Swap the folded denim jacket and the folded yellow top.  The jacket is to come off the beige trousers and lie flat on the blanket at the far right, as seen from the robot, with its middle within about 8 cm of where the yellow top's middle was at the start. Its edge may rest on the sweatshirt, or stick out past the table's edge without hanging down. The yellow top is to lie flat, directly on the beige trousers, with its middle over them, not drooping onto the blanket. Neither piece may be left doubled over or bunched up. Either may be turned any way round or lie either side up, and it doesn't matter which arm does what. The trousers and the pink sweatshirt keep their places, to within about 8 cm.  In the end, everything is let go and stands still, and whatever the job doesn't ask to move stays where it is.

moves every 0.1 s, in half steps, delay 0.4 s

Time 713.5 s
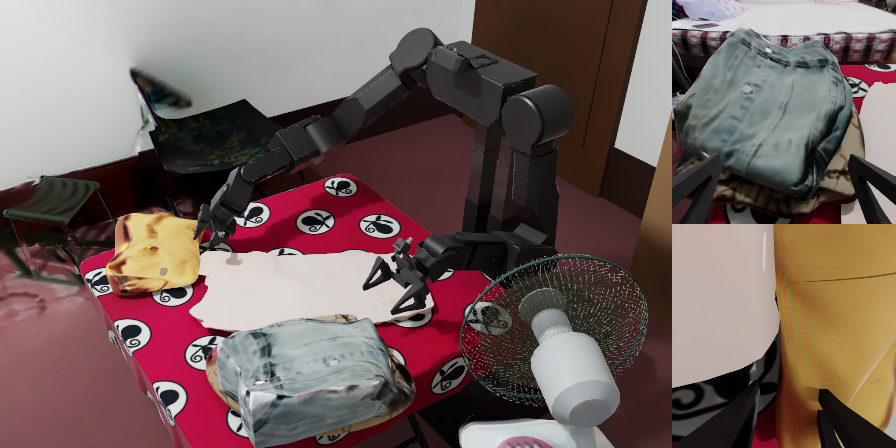C534 R412801669442581496419442495026e486748732 L524771575422534447444502583099e628785629

R505518503504500498492
R506516502
R506516502
R508516503
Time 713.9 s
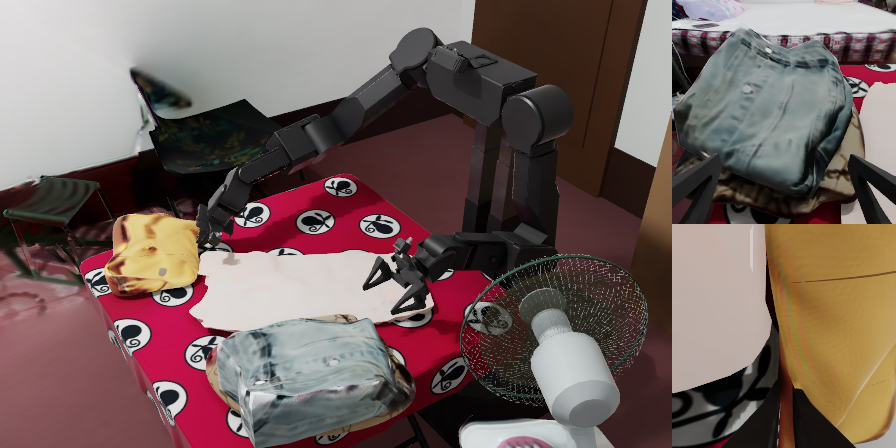C534 R410802669442581496419442495009e485747731 L524771575422534447444502583099e628785629

R508516503
R508516503
R508514503
R508514503
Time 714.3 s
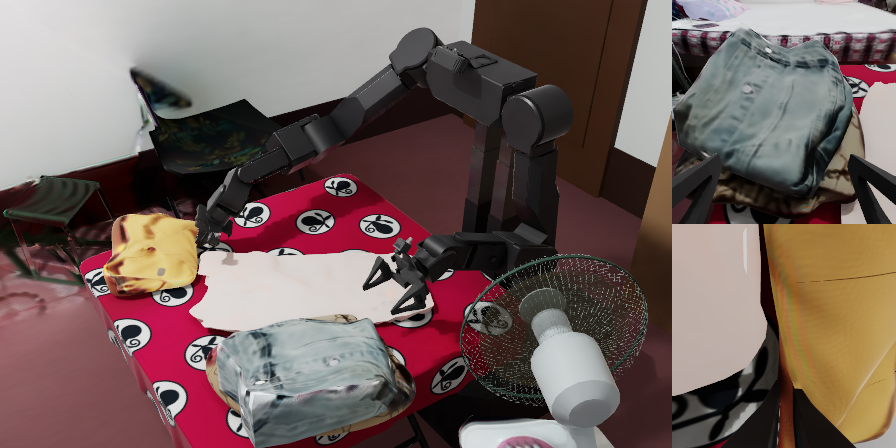C534 R410802669441581496419441495009e485747731 L524771575422534447444502583099e628785629

R508514503
R508514503
R508514503
R508514503
R508514503
R508514503
R511486502502500501492
R512456503501500503492
R513432499496498507492
R503410495492498512492
R496428495492500509492
R492456494491500506492
R493476496493500503492
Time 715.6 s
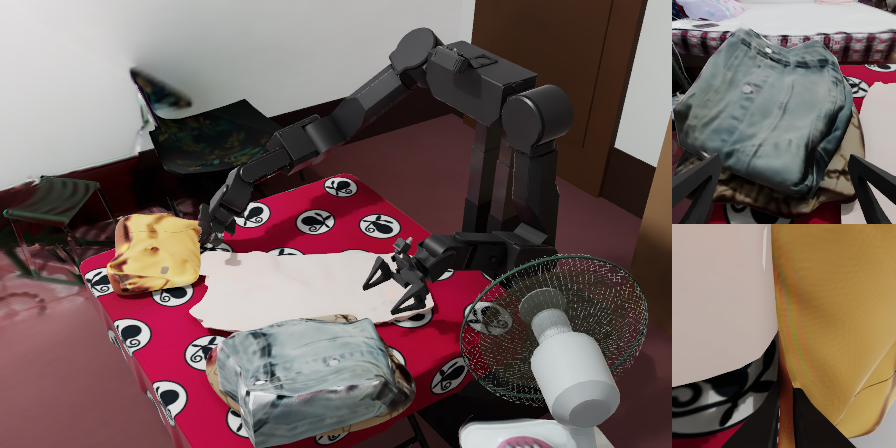C534 R413799670442581499419442493009e486747732 L524771575422534447444502583099e628785629

R495476497495500504492
R494476498495500504492
R495476497493500503492
R494482498
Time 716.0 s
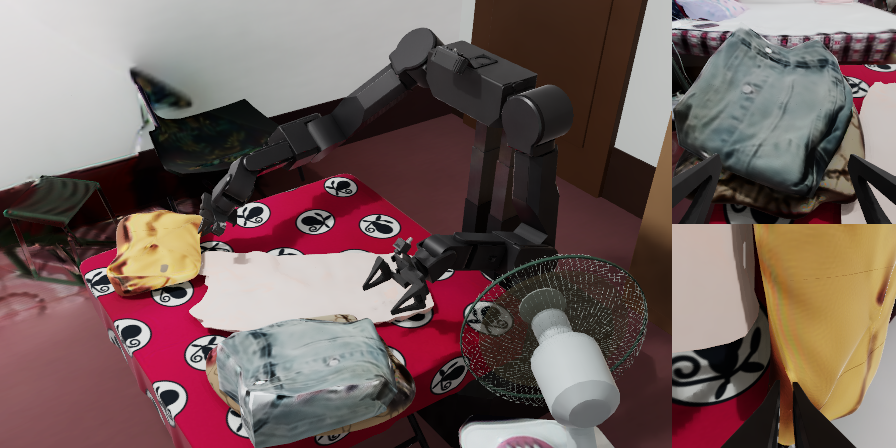C534 R413793670439580499421439493009e486747734 L524771575422534447444502583099e628785629

R496488499
R497492501
R497494501
hold
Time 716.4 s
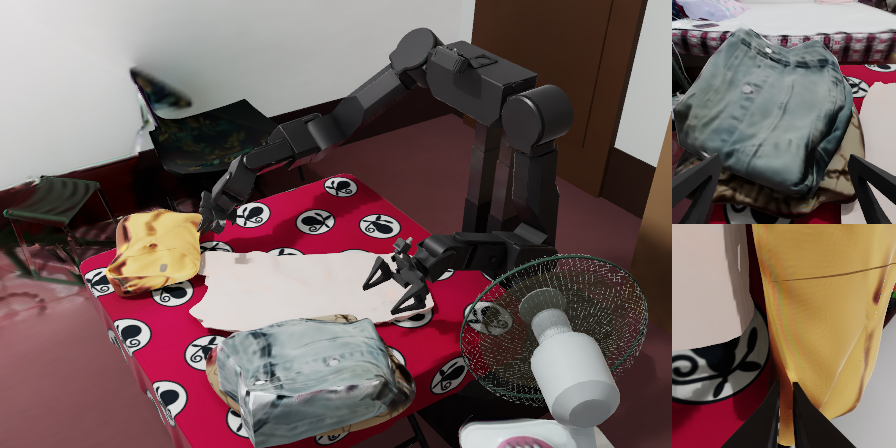C534 R413791669439579497421439494009e486747734 L524771575422534447444502583099e628785629

hold
hold
R526486501501492503492 L515502503490508493500
R552470498501486503492 L530506506483516486500
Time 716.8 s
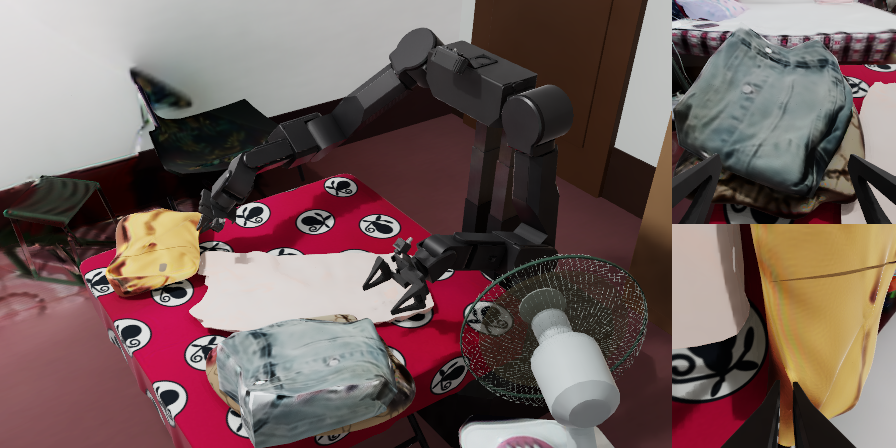C534 R413790669439579497421438495009e486748736 L524771575422534447444502583099e629785629

R542476494498488503492 L532506499486510488500
R545488494497484505492 L534506503484512487492
R559496501499478504492 L534502511478518486492
R573496513499470504492 L546506507473520479490
R576504519501466503492 L548508508473522479495
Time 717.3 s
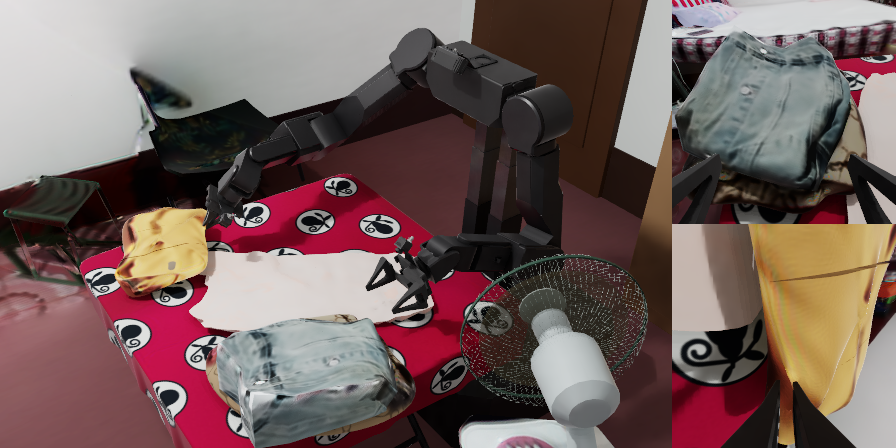C534 R419787670438579494422438490009e488749740 L528772575421535449450512586099e634783626

R573502520499462504492 L540504512473522482493
R573500520498462503492 L541506511474520481495
R554504512502474501492 L525504509484514487500
R557510512504474501492 L526502508484514487495
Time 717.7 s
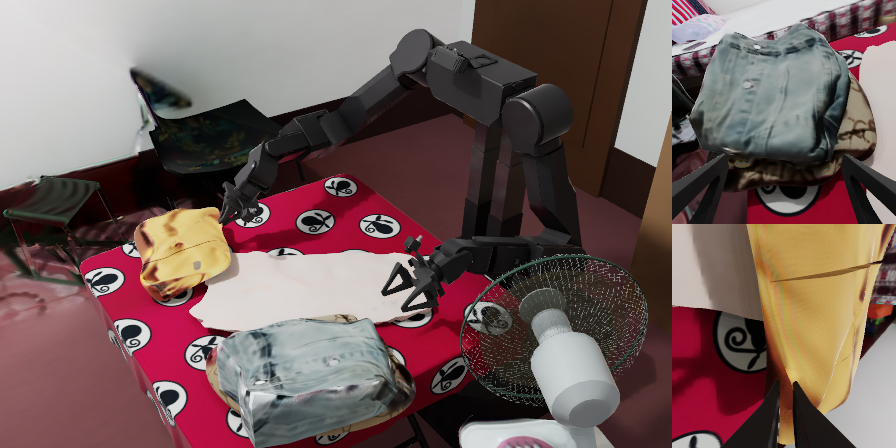C534 R431786673439577482426436477009e492750751 L534773576418536455464529589086e645778619

R569512512503468499492 L530504513479520484495
R557510512503474502492 L529506507483514486500
R558520517506476502492 L529506507483514486500
R569516512503470499492 L528502512478518486500
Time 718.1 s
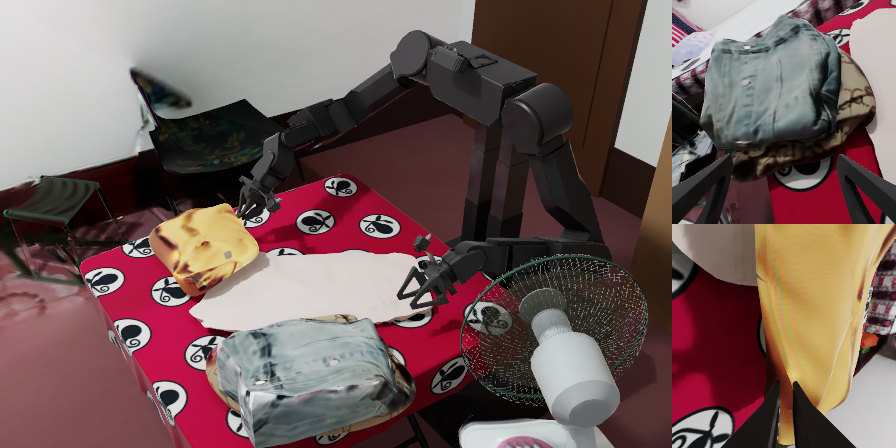C534 R441786677443576468432435465009e495748763 L540774578417538459477543587079e655772613

R557508509503478499492 L529504507484514487500
R557518512504480501492 L526504508484514487491
R570518503503474499492 L529504510479518484491
R563516503504478498492 L527504506483514486500
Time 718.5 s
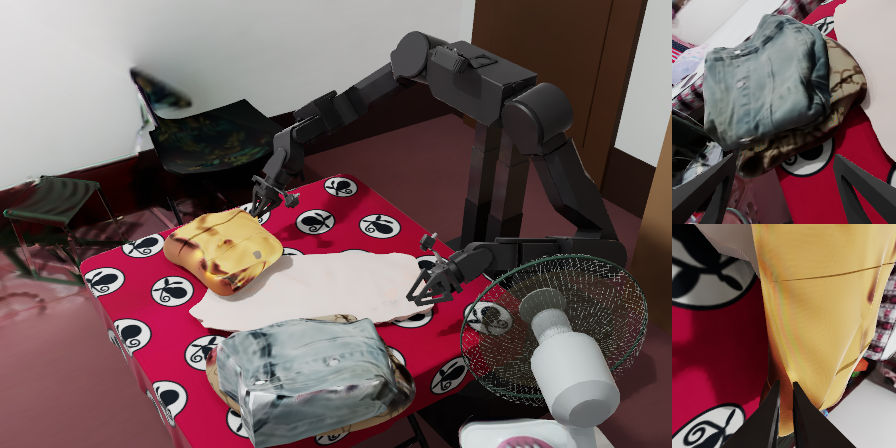C534 R452786679450576458441435452009e497745771 L546775578417541463492557582076e661766608

R565522503506478499492 L527502506484514487496
R570520496503476499492 L529502510481518485500
R566518498502478497492 L530504506483514486500
R570524496504478498492 L526502505483514489495
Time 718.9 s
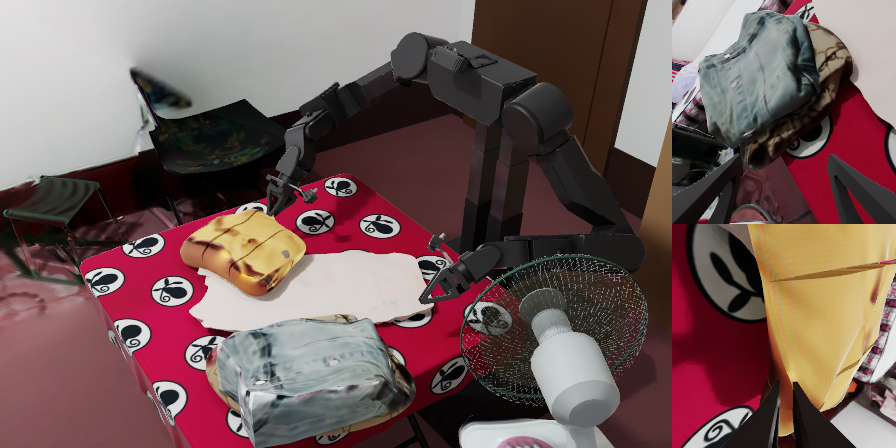C534 R462788681456577453448436444009e499742776 L550776579417545466505566575067e667759603

R572522493503476499492 L528502509482516488495
R571524495502480497492 L529504507484514484500
R574526494504480498492 L527500506483514486495
R574524490503476499492 L528498504480516487495
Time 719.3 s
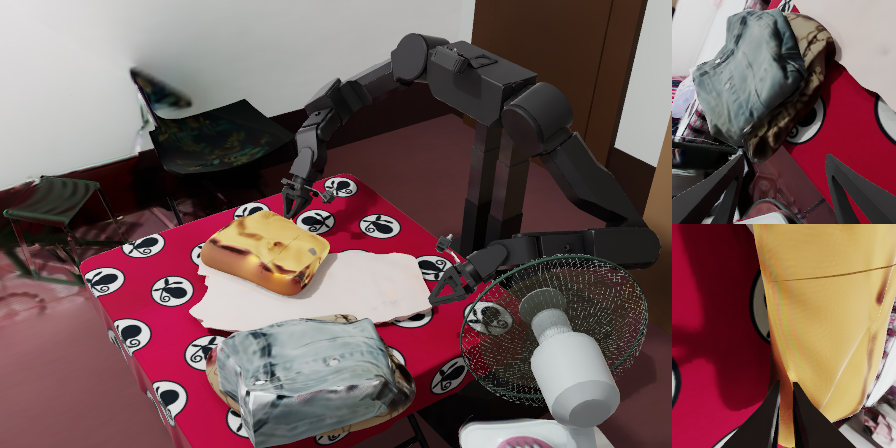C534 R472790680462577448457436437009e500741779 L555777581417547470517573567061e672752599

R575524488502478497492 L529502507484514487500
R578528487503480495492 L527500503483514489495
R574528487503480495492 L526498505483514489495
R576526483503480495492 L527500503484512487500
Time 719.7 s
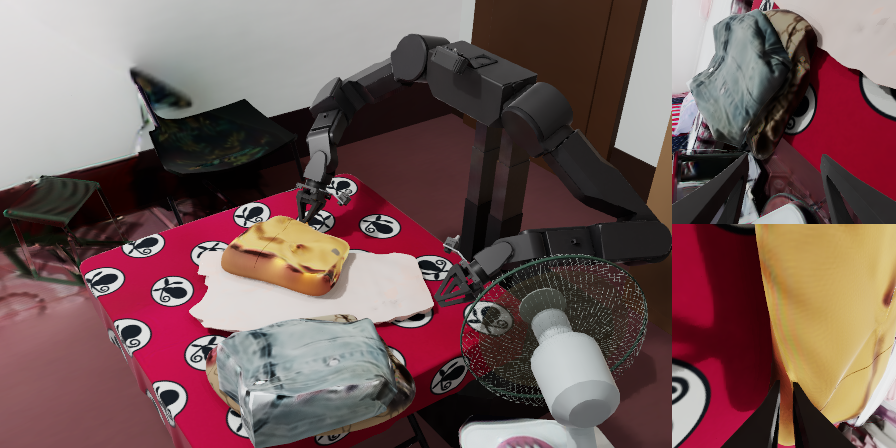C534 R483793679469577444467436431009e501741779 L560778582420552472531577555053e676745596

R562522486502484497492 L517496504488510492500
R540516491501492496492 L521498504487512491495
R524512497 L528500504483514489495
R518510498 L529502507484514487500
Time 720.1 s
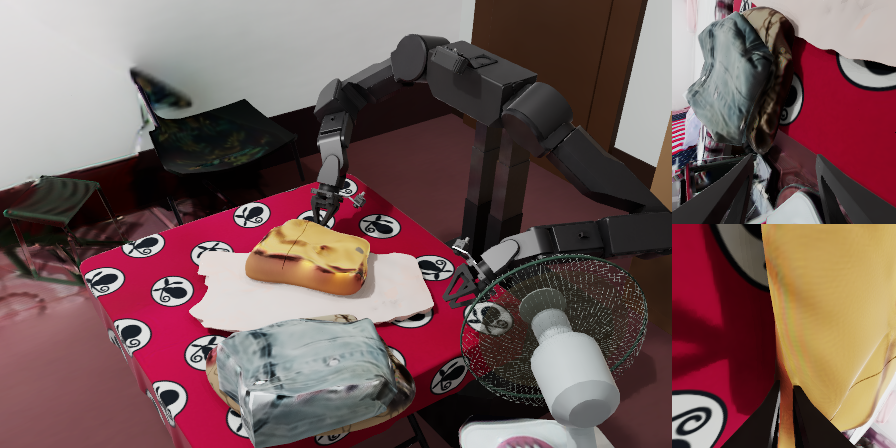C534 R494796677476578442474438426009e501742779 L565779583421556473541580544048e679737593

R517510497 L516498506491510492500
R517510497 L511494502492508494495
R517510497 L513496502492508494495
R516510498 L517500504490508493500
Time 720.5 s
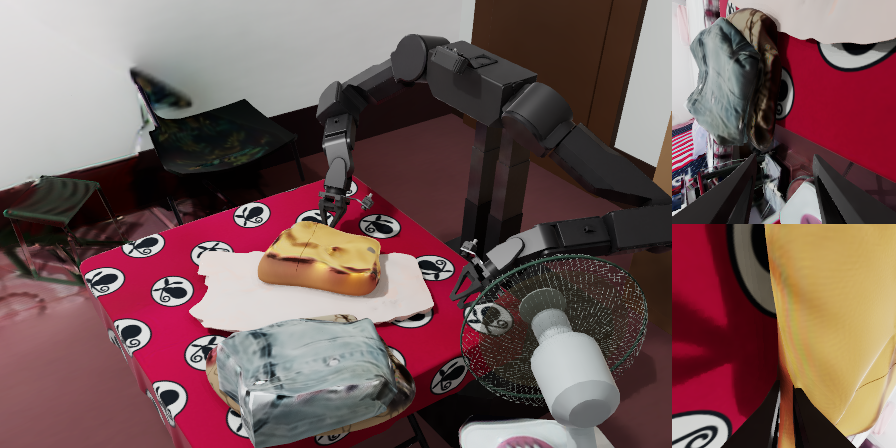C534 R497797676478578442476438425009e501744778 L570780583423559474550580533043e681732591

R510508499 L517498504490508493500
R504504501 L514498504490510493500
R503504499 L511496502492508494500
L506496502
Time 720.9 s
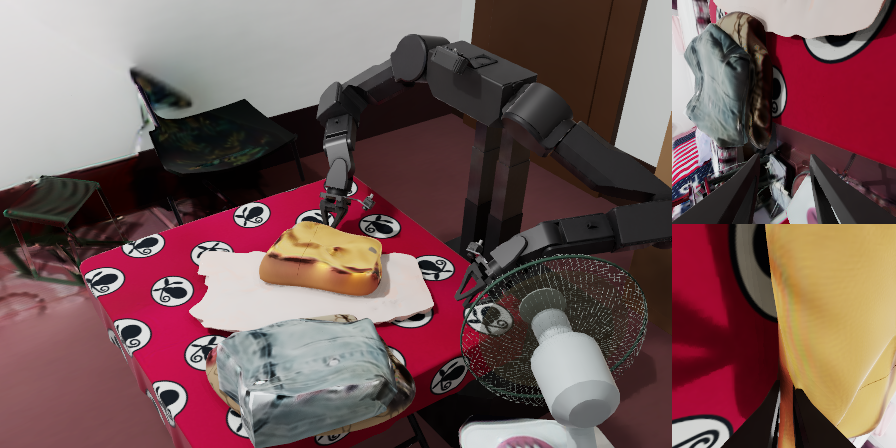C534 R498797676479578442476438425009e501744777 L572781584425561474555579526039e681727589

L502494501
L502496501
L500494500
L502496501
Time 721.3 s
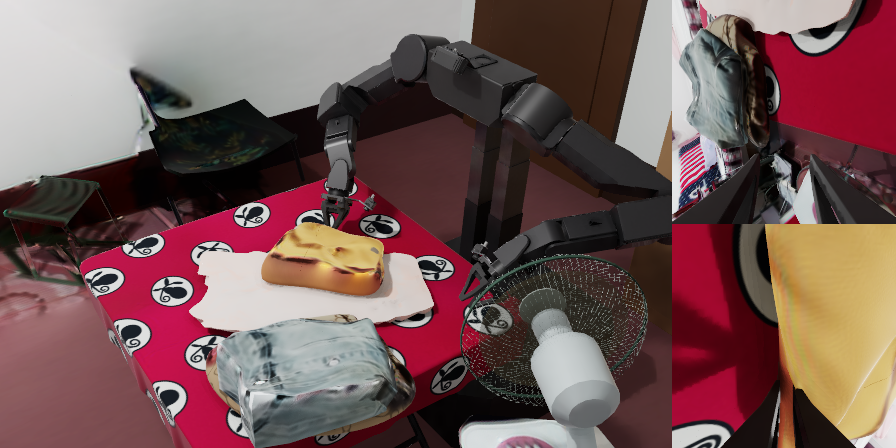C534 R499798676480579441476438425009e501744777 L574781584426562475558578521039e682724588

L499496502
hold
hold
hold
hold
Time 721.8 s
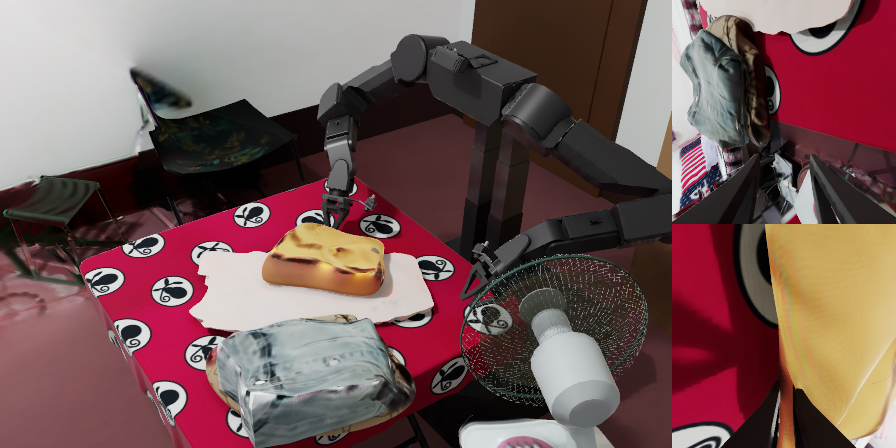C534 R499798676480579442476438425009e501745777 L575780584426562475559578520039e682724588

R500500500500500500514
R500500500500500500505
hold
hold
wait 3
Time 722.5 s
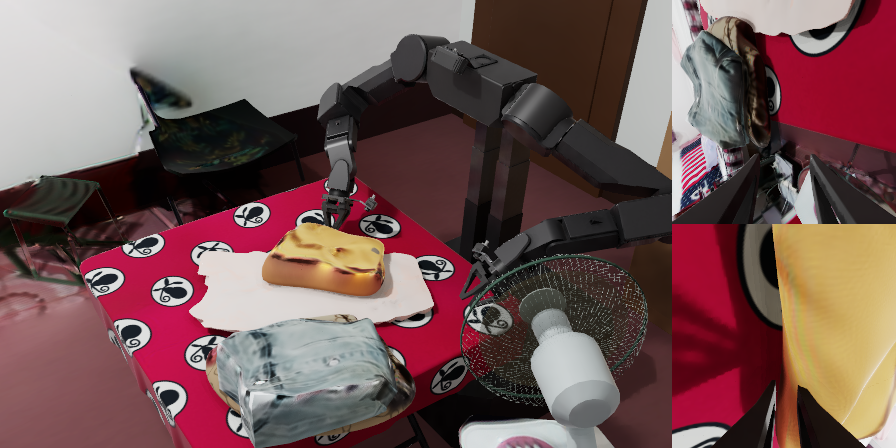C534 R499798676480579442476438425015e502745777 L574780584426562475559579520039e682724588

R499492504500500500510
R501486510500500500510
R506454531499500502515
R513422549499500502511
R499408531497498505509
R492410494494496506505
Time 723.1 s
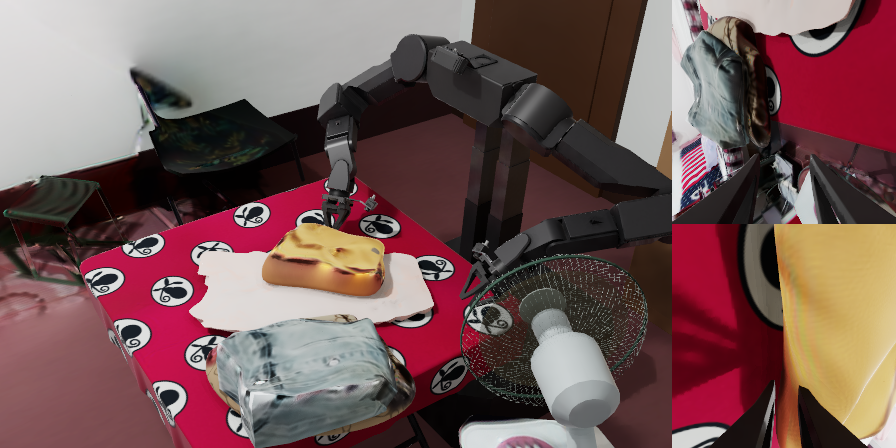C534 R500798676481579442476439425022e502743779 L574780584426562475558579520039e682724588

R486414438489492505500
R473414403486490507500
R475430394484492506500
R472454416489494505500
